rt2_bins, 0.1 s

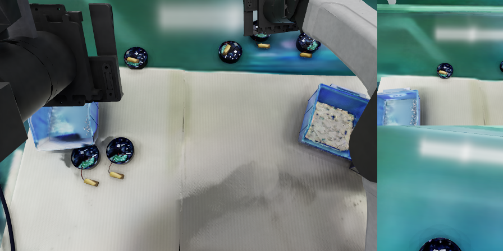R 606 -112 12, 66 9 -74, 14 -99 1, 73. L 340 207 226, 74 2 -67, 3 -100 0, 74. Camera 156 68 537, 35 0 -94, 0 -100 0

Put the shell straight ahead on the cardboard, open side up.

0 128 129 127 128 129 128 2 128 128 128 128 128 128 1
